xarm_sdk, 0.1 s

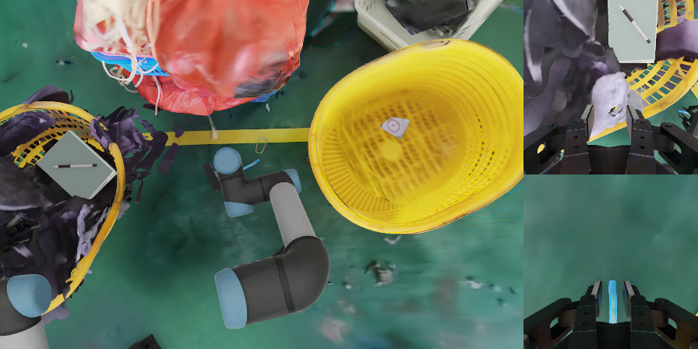R 378 -291 26, -1 1 -100, 100 -9 -1, 24. L 474 202 455, 5 -20 -98, 25 -95 20, 35. Camera 194 -284 1460, 9 -6 -99, -54 -84 0
right.set_servo_cartesian([378.3, -290.7, 25.8, -179.2, -0.3, 84.9])
right.set_gripper_position(237)
left.set_servo_cartesian([474.3, 202.2, 454.7, 168.2, 0.0, 14.6])
left.set_gripper_position(353)

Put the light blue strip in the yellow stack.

right.set_servo_cartesian([378.4, -295.6, 26.8, -179.4, -0.2, 84.8])
right.set_gripper_position(235)
left.set_servo_cartesian([474.3, 202.1, 454.7, 168.2, 0.0, 14.6])
left.set_gripper_position(351)
